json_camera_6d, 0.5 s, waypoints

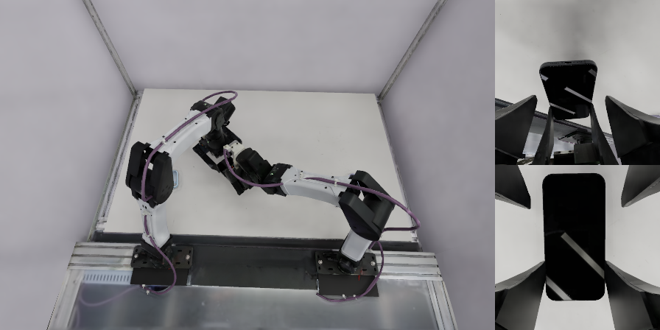R -22 45 960, -48 -11 87, 73 -60 33, 72. L -77 -17 968, 4 43 90, 73 -63 26, 89. Camera 949, 0 -49 -87
{"right": {"position": [-0.022, 0.045, 0.960], "rotation": [-0.481, -0.795, -0.369, 0.732, -0.596, 0.329], "gripper": 0.072}, "left": {"position": [-0.077, -0.017, 0.968], "rotation": [-0.684, -0.647, 0.337, 0.728, -0.633, 0.263], "gripper": 0.089}}

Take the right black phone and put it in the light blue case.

{"right": {"position": [-0.022, 0.044, 0.959], "rotation": [-0.476, -0.796, -0.375, 0.733, -0.594, 0.331], "gripper": 0.055}, "left": {"position": [-0.069, 0.005, 0.989], "rotation": [-0.692, -0.635, 0.343, 0.722, -0.606, 0.335], "gripper": 0.090}}
